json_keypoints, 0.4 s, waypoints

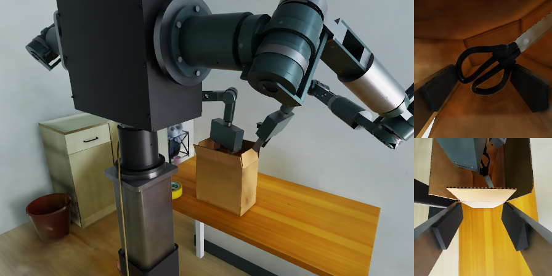R 508 -124 304, -1 49 -87, 100 2 0, 51. L 495 37 209, -1 12 -99, -24 -96 -11, 70. Base. Camera -369 -563 685, 74 58 -34, 62 -78 0
{"right": {"points": [508.7, -182.7, 408.1, 472.5, -124.3, 303.6, 543.0, -123.2, 303.6]}, "left": {"points": [496.2, 23.4, 328.6, 483.9, -6.2, 204.4, 505.8, 81.0, 214.5]}, "base": [0.0, 0.0, 0.000]}

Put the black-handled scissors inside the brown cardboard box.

{"right": {"points": [508.7, -182.7, 407.9, 472.7, -124.3, 303.5, 542.5, -123.2, 303.3]}, "left": {"points": [495.7, 31.1, 205.1, 488.6, 15.0, 83.8, 500.7, 63.1, 86.9]}}
